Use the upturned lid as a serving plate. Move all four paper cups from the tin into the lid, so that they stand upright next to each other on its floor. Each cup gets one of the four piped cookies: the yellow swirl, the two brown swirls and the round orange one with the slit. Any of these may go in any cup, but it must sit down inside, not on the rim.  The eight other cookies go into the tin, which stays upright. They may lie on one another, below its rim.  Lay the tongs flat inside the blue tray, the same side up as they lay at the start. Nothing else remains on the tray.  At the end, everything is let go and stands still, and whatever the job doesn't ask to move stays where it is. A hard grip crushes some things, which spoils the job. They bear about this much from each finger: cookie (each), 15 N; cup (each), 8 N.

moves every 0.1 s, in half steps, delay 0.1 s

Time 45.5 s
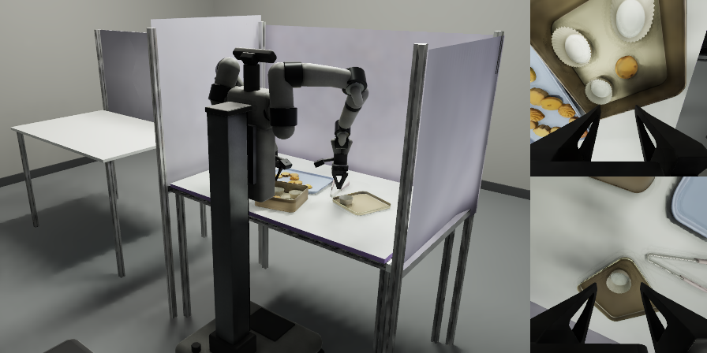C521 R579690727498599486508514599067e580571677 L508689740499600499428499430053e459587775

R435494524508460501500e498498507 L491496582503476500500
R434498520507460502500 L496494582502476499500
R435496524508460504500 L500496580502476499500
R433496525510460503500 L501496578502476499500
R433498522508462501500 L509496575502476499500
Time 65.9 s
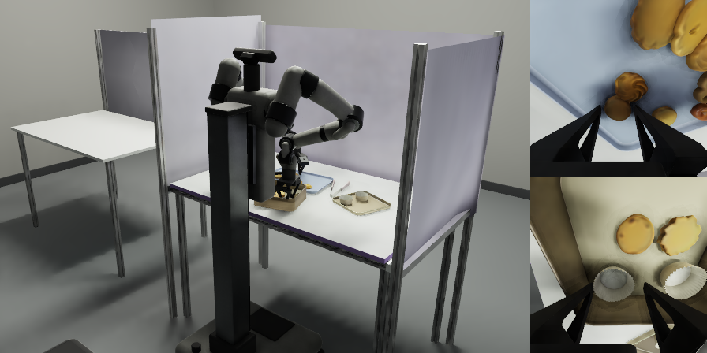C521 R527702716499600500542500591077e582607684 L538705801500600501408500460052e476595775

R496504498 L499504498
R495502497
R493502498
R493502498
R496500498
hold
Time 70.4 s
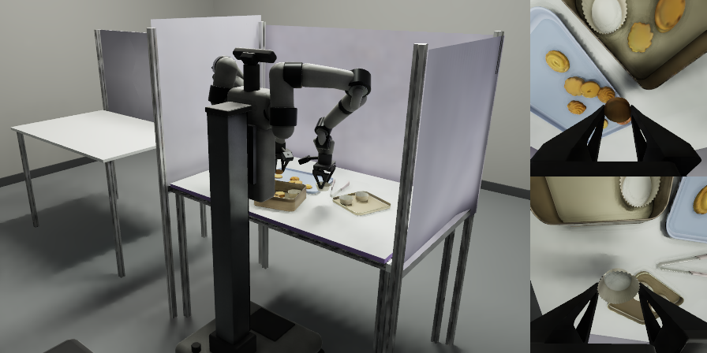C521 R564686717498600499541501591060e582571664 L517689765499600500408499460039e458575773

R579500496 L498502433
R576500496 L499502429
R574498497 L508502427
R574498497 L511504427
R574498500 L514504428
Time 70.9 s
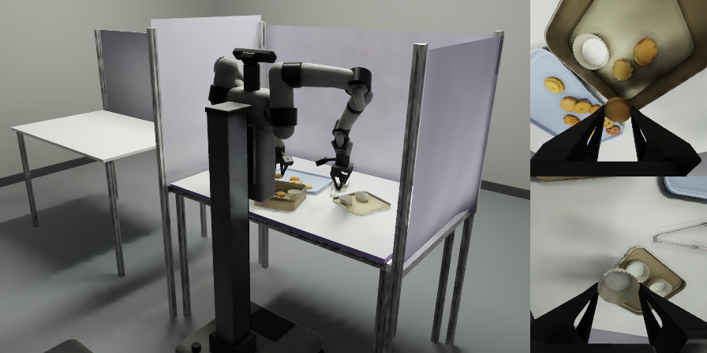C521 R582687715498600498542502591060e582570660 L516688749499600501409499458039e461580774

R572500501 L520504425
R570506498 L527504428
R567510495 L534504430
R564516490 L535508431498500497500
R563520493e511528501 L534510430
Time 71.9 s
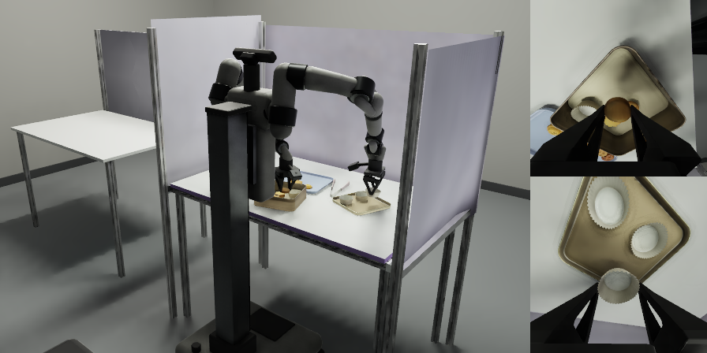C521 R614692715500600500542501591060e585577661 L524694722498600499409498459039e479603773

R505540503 L510536503
R500526500 L507522499
R499520506 L506520498
R499516508 L508520501
R499518506 L507522499
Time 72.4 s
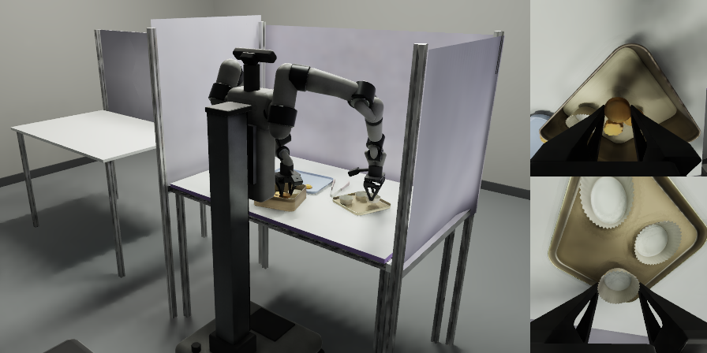C521 R615698715499600498542502591060e586582663 L524700722498600499409498458039e480606772

R497518502 L507516499
R499514506 L507514499
R498512507 L507514502
R498512507 L507514502e510502497
R498512504 L508512501e512502496
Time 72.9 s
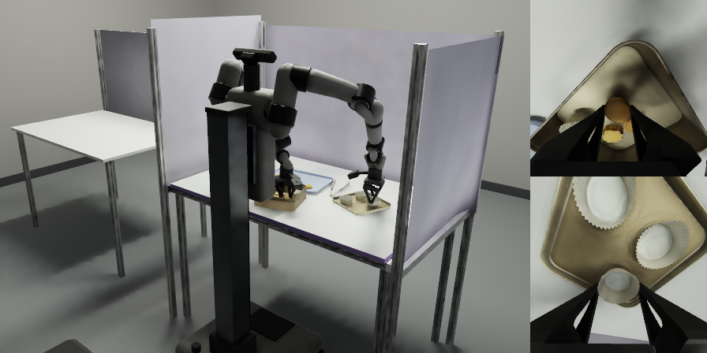C521 R614701715499600498542502591060e586584664 L524703722498600499409498458039e480608771

R498512504 L507510499
R499508506 L508506504
R501504507 L507504502
R499502506 L507502502
R499502506 L507502502
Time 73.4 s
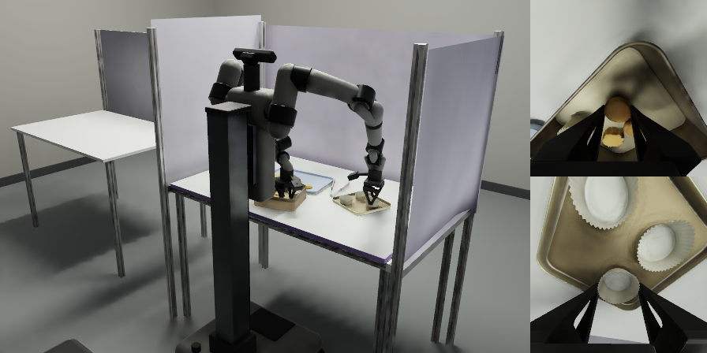C521 R614703715499600498542502591060e586585665 L525705722498600499409498458039e481609771

R498502504 L507502502
R498504504 L507502502
R498504504 L504502502
hold
hold
hold
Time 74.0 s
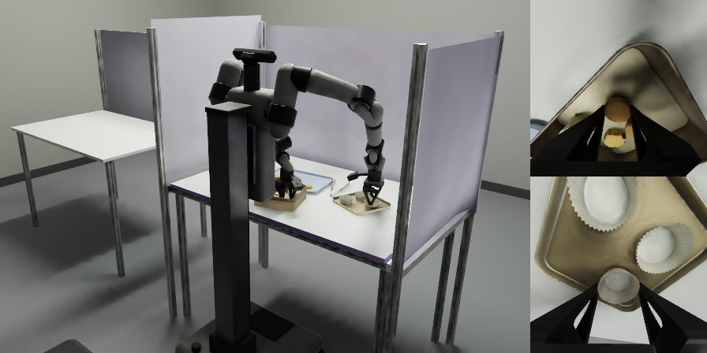C521 R614703715499600499541502591060e586585665 L525705722499600499409499458039e482609771

hold
R500500500500500500514 L500500500503500500507
R500500500500500500514 L500500500503500500507
R500500500502500499509 L500476500501500502505
L498450501
L500436500
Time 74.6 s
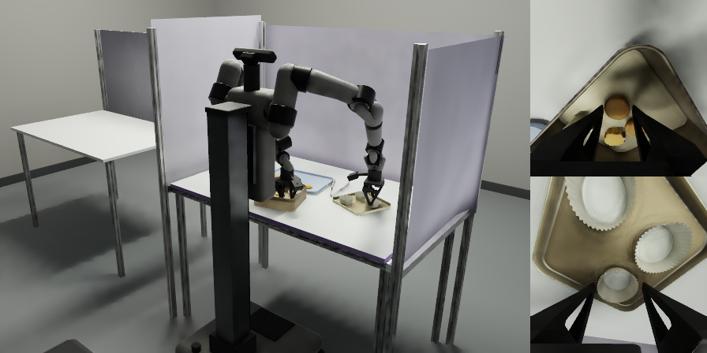C521 R614703715499600499540501591073e586585665 L525703721499600500409499459045e482608771

L505438509502496499500
L492454522502494499500
L482468532500494500500
L473480547501492502500
L470482552501490502500
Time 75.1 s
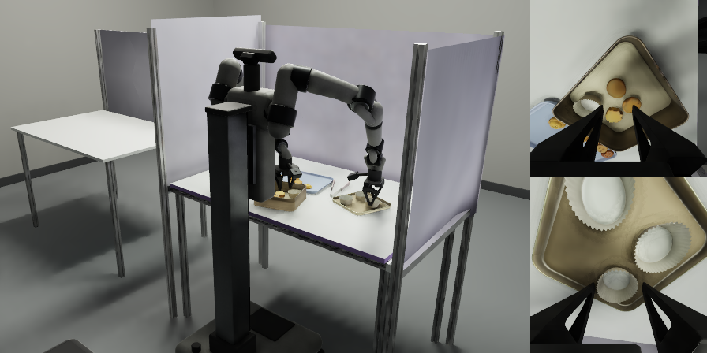C521 R614703716499600500540501591073e586585665 L523692725500600500410500456045e477599774

L470484555501490502500
L469488558501492502500
L474492557501492502500
L479492557503490500500
R500474500 L484494557500490500500
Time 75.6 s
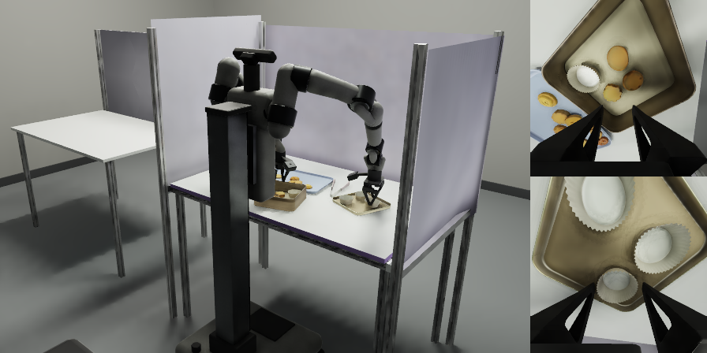C521 R614703716499600500540501592073e586584665 L516690738500600500414500449045e465589775

R501448502 L485494558500492500500
R497440505499492498500 L490496564503490500500
R491446505499482498500 L493496562504490502500
R458466508498470501500 L501496556501492502500
R442476511497464500500 L507496556502492499500
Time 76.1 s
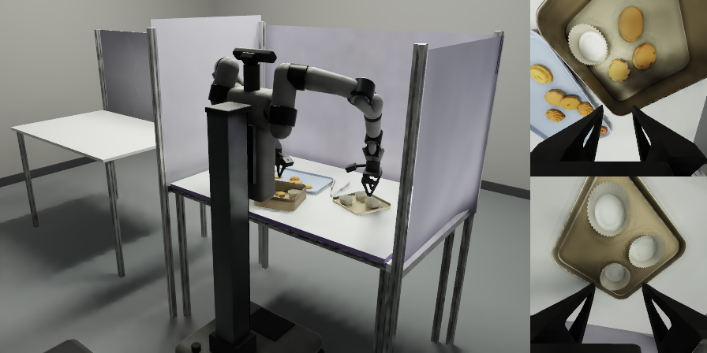C521 R611693718500600501532499595073e585578662 L513690751499600499418498443045e457582775

R433482515497462500500 L514494556503492498500
R435482521500464500500 L515494554503492500500
R433488525500462500500 L520494548502492499500
R430492525498462501500 L522492547502492499500
R430494525498462501500 L520494541500492500500
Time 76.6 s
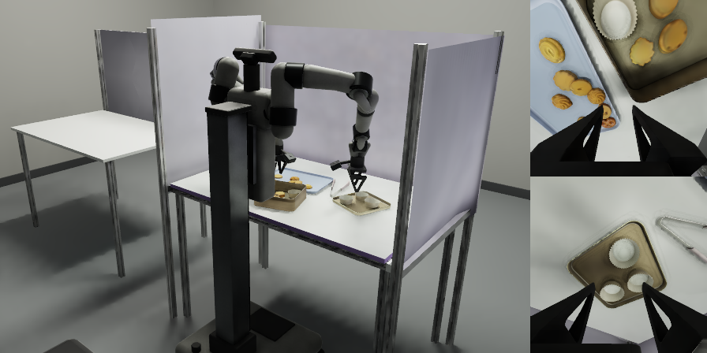C521 R595690721500600499500501600073e583573663 L516690763499600500422499438045e456581774

R429494523500462500500 L521496539500494500500
R431496522500462500500 L523496535500494500500
R429496523500460500500e499502518 L523498532500494500500
R430496525500462500500e499504518 L526498526499494498500
R429500521498464501500 L525498521
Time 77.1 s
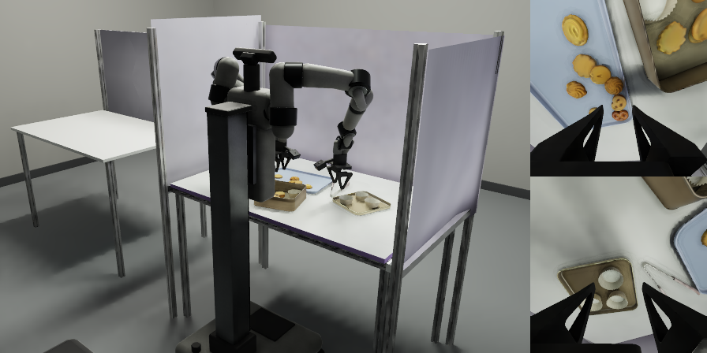C521 R578689726500600500468500595073e582572667 L520689774499600502426501433045e457581775

R432498521498462501500 L523500520498496501500
R430498518498462501500 L526498520498494501500
R432496521499462498500 L525498518
R432496521499462498500 L524498517497496500500
R434498517497462500500 L522498515
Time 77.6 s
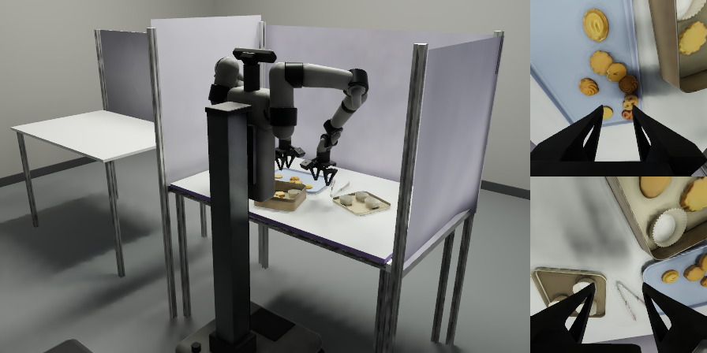C521 R561688732499600501440498580073e581573675 L525689780499600501428500430045e460583775

R436500516497462500500 L523498513499496498500
R435498518498464497500 L522498511
R433498518499464498500 L519498511500496500500
R438498516499464498500 L516498510
R448498516499470498500 L515498506
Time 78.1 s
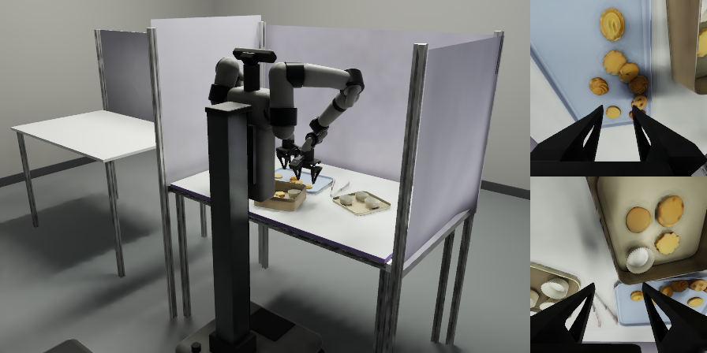C521 R545688736498600500418499557073e579574684 L529689784500600501430501428045e463584776

R460496514499478498500 L511498504
R469500512499482498500 L510498503
R478502507500484497500 L511498501
R478502507500486497500 L511498501497498500500
R485502507499488498500 L508498501
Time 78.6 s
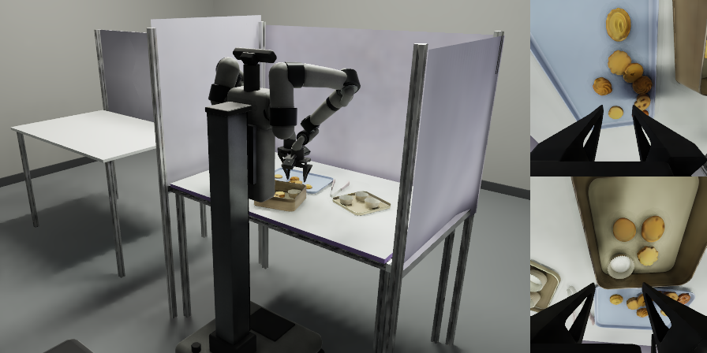C521 R536688738498600500409498542073e577575690 L530689785499600501431500428045e464584776

R488502504499490498500 L508496501
R497506505 L507498499
R502510503 L507498499
R505512503 L507498499
R504514502 L507496499
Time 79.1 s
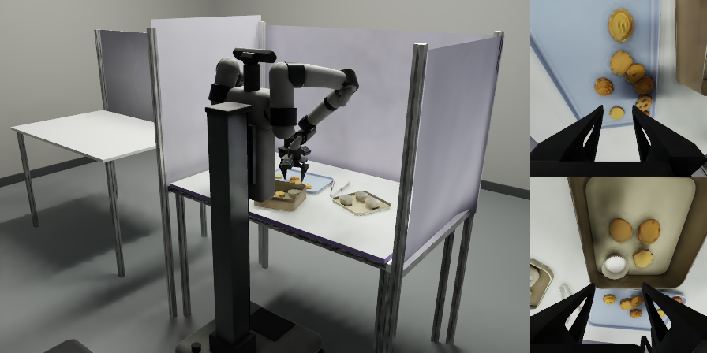C521 R533688739499600500407499537073e576575693 L531689785499600500431500427045e465585776

R503514500 L507496499
R503510500 L504498499
R504506502
R504504502
R504504502
R504504502
R502504503
hold
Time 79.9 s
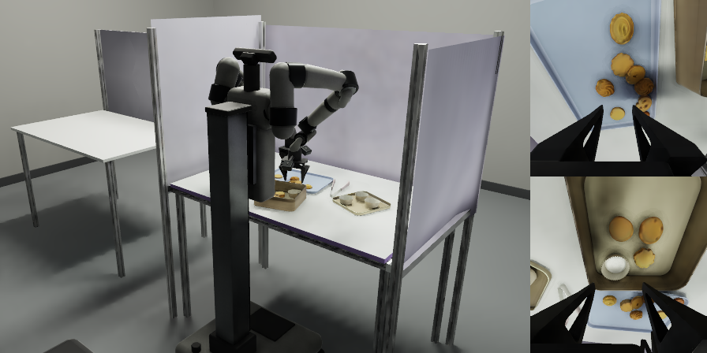C521 R533690740499600500407499537073e576577693 L532689785499600500431499427045e465585776

hold
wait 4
R501520492499502498500
R500536487
R499538483
R501530489
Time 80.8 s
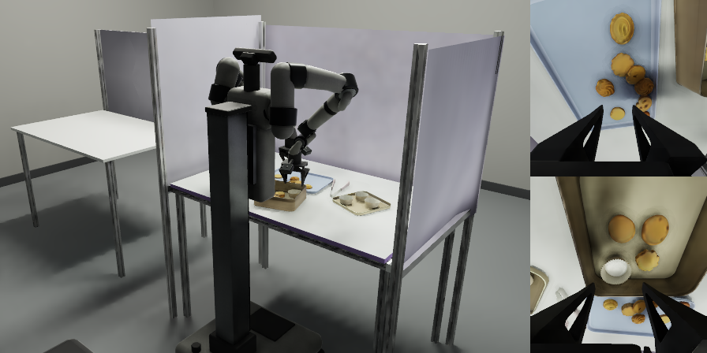C521 R534694739500600500407500538073e576580694 L532689785499600500431499427045e465585776

R503524498
R506524495
R499516496
R497512500
R497512500
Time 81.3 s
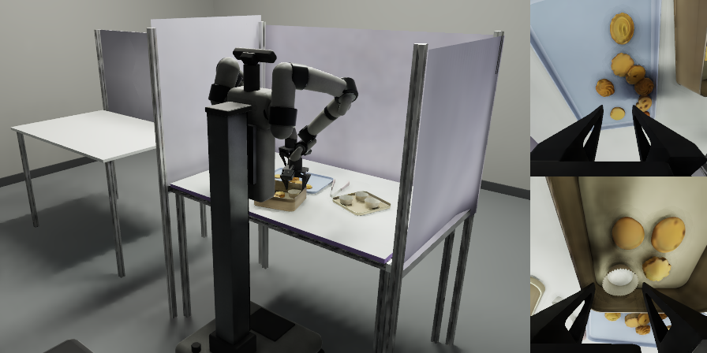C521 R535699738501600500407501538073e576584695 L532689785499600500431499427045e465585776

R497514500
R498514497
R499514498
R499512498
R499506498
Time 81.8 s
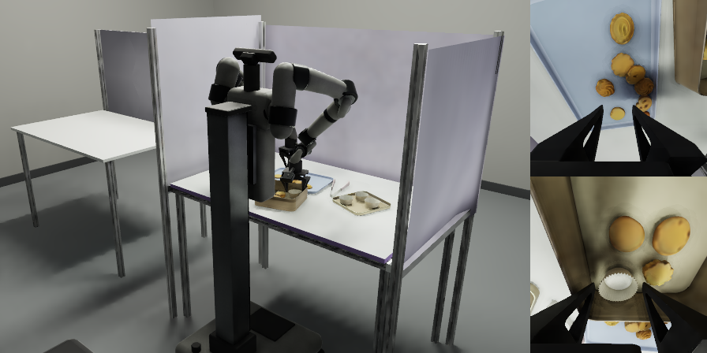C521 R535702738501600500407501538073e576586696 L532689785499600500431499427045e465585776

hold
hold
hold
R497500500498500501483
R499500498498500501483
R500500500500500500491
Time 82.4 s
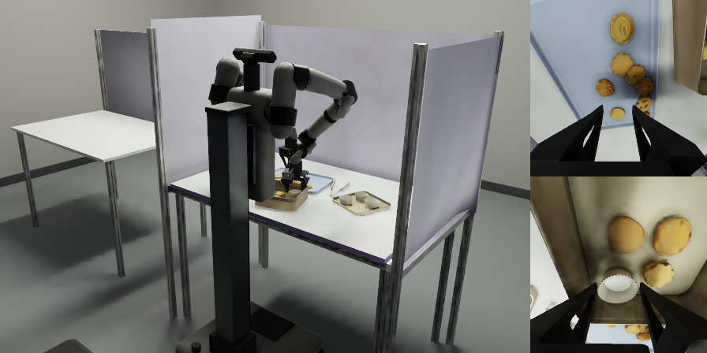C521 R535703738501600500407501538061e576586696 L532689785499600500431499427045e465585776

hold
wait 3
R497472500
R497442500
R499426498
R509426505
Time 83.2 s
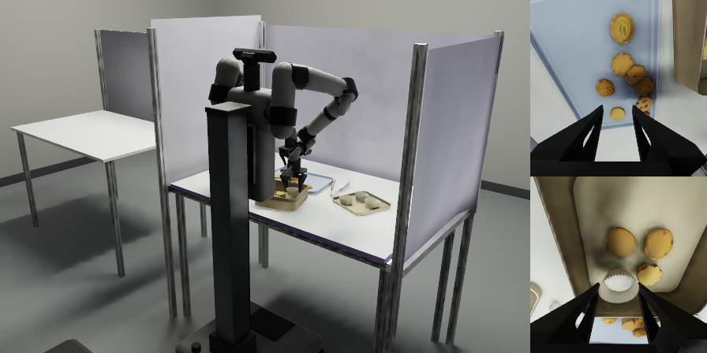C521 R533697737498600499407499537058e576583695 L532689785499600500431499427045e465585776

R508454501
R507482499
R506498498
hold
hold
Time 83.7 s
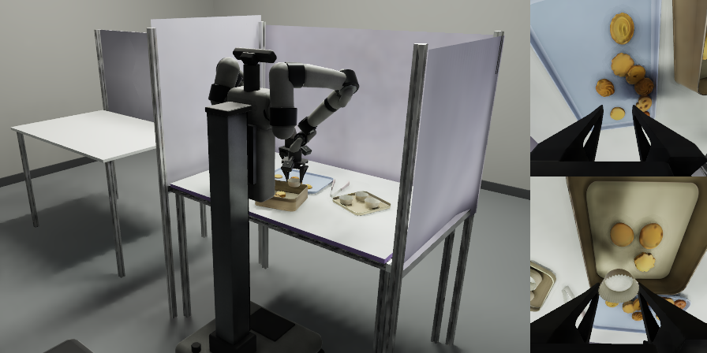C521 R534690738500600500407500538058e576575692 L532689785499600500431499427045e465585776

R517490492499508498500
R530484483497516500500
R554484478499524498500
R568488473500528497500
R572492471502532499500
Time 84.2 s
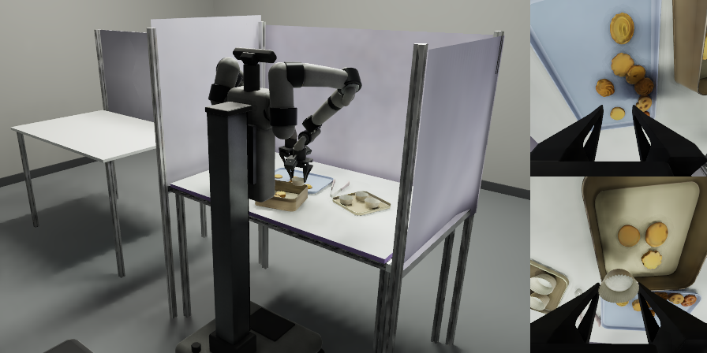C521 R540687734499600498412500548058e578573686 L532689785499600500431499427045e465585776

R569496468500532500500
R567496472503532500500
R567496472503532500500
R567498469502532499500
R570498472502530499500
